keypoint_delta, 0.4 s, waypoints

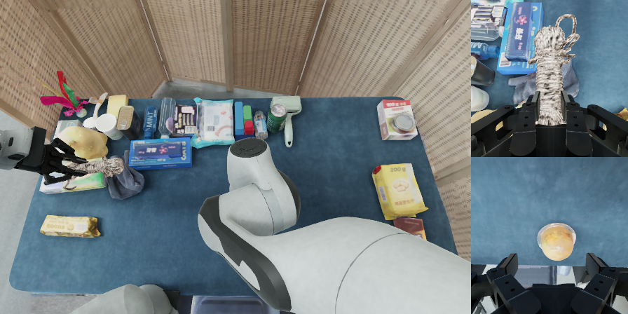R 27 728 75, 4 92 -38, 100 -2 5, 85. L -470 688 262, 49 87 8, 11 4 -99, 25. Camera 852, -2 92 39, 100 2 0

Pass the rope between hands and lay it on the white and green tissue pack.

R495522462529498471523502540 L401542517501498510504502478
